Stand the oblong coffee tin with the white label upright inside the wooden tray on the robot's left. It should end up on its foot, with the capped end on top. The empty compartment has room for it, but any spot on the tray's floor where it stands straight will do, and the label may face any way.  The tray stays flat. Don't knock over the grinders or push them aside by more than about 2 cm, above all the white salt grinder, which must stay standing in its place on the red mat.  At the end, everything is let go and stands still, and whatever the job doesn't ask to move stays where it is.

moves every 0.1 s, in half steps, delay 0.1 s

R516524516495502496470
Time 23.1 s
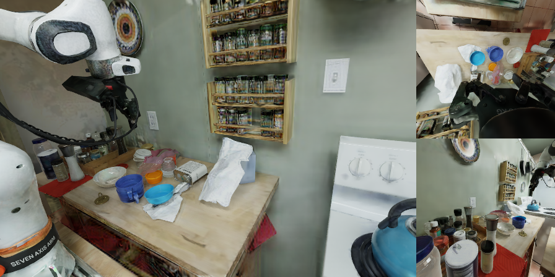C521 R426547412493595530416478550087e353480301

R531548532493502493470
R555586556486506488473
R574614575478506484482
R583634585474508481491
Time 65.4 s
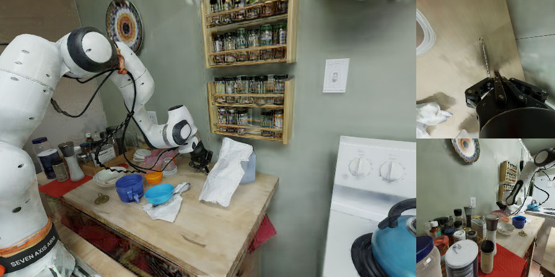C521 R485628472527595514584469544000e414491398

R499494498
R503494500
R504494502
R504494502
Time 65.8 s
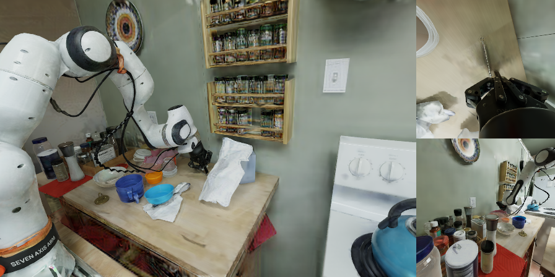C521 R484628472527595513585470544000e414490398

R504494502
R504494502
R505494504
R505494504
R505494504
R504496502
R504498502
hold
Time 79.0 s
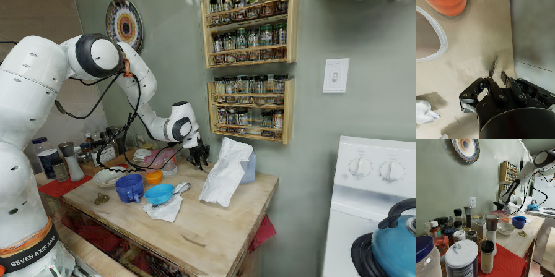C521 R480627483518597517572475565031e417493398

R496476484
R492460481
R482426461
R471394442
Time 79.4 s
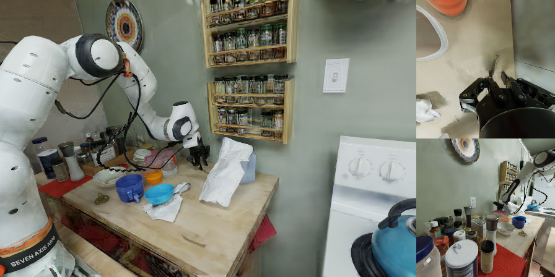C521 R480627483517597516572476565031e416492397

R457370420498500501529
R456390425498502501528
R447390412498502501525
R442390406498500501540
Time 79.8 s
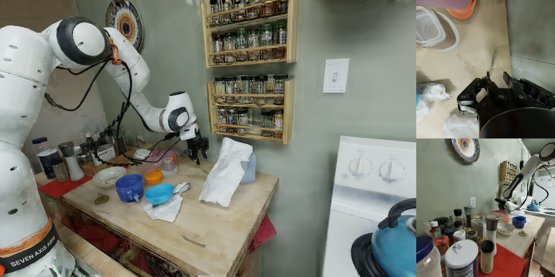C521 R479615477518597516572476565047e412484391

R438384397498500501536
R438372389500500503528
R449398411500500503519
R447396410498500501510
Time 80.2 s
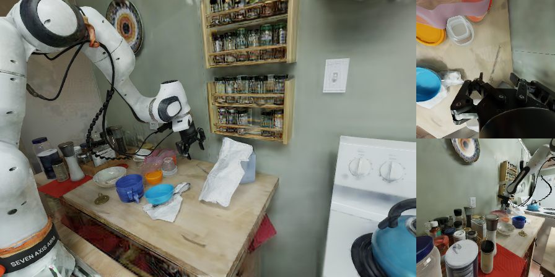C521 R474602467517597515572477565081e405474381

R457426433
R464450450
R472468464
R477480472
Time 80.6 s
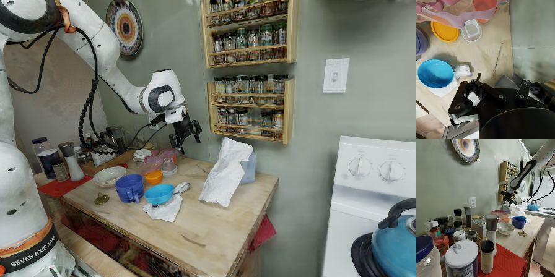C521 R471593461517597515572477565087e398468372

R481484477
R484484482
R491484487
R495488494
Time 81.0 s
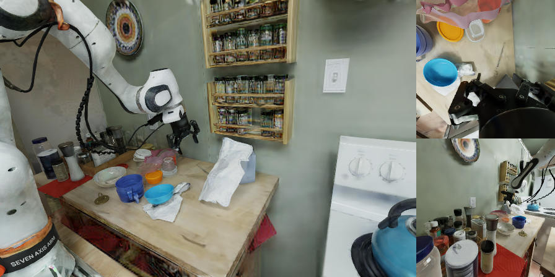C521 R469592458517597514572478566087e397467370

R499494498
hold
R502504503
R502504503
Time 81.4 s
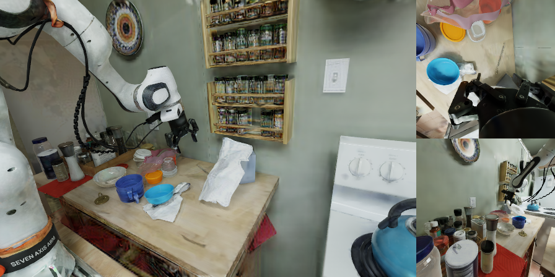C521 R468590457517597515572477565087e395466368

R502504503
R502504503
R502504503
R502504503
R502504503
R502504503
R502504503
R503502505
R503502505
R503500505
R503498505
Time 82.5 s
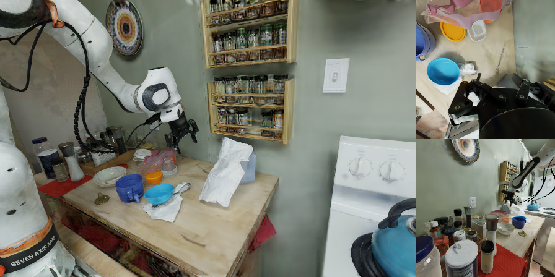C521 R468591457517598514572478565087e395467369

R503498505
R503498505
R502500503
hold
hold
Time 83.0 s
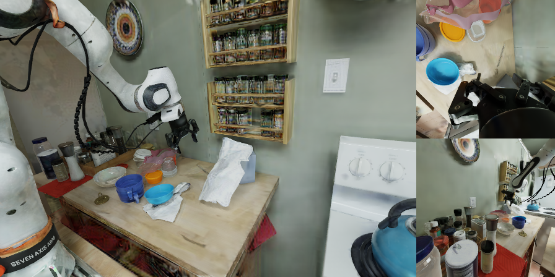C521 R468591457517597515572478565087e396467369

hold
hold
hold
hold
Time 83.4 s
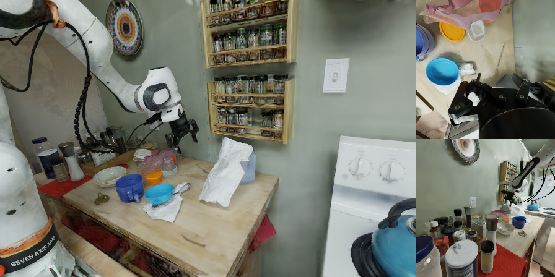C521 R468591457517597514572478565087e396467369

hold
hold
hold
hold
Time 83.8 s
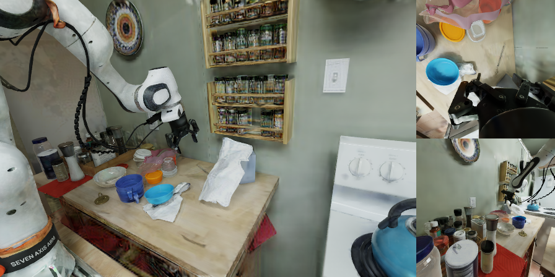C521 R468591457517597514572478565087e396467369

hold
hold
hold
hold
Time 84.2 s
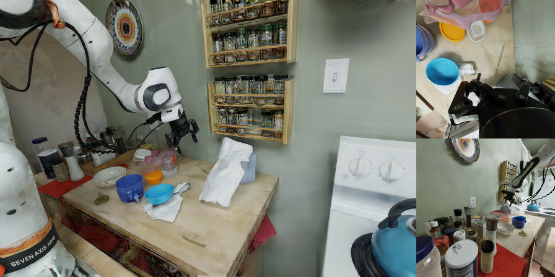C521 R468591457517597514572478565087e396467369

done
